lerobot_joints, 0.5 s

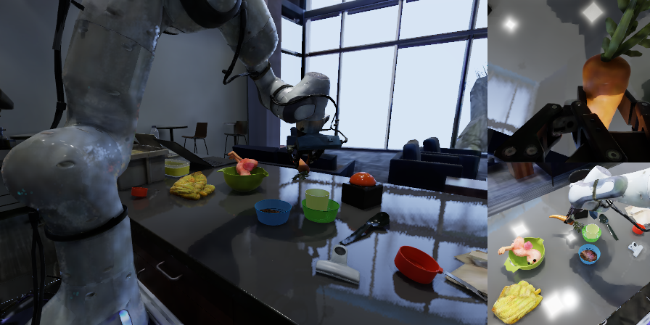R joints -35 20 31 -111 20 147 -66, 692 -25 143, 34 30 -89, -68 73 -2, 34. Camera -110 -447 345, 73 65 -21, 67 -75 -2
{"j1.pos": -35.2, "j2.pos": 20.1, "j3.pos": 31.0, "j4.pos": -111.3, "j5.pos": 19.5, "j6.pos": 146.6, "j7.pos": -66.3, "grip.pos": 40}

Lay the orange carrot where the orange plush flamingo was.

{"j1.pos": -41.5, "j2.pos": 25.3, "j3.pos": 24.7, "j4.pos": -102.4, "j5.pos": 20.5, "j6.pos": 142.6, "j7.pos": -67.8, "grip.pos": 0}
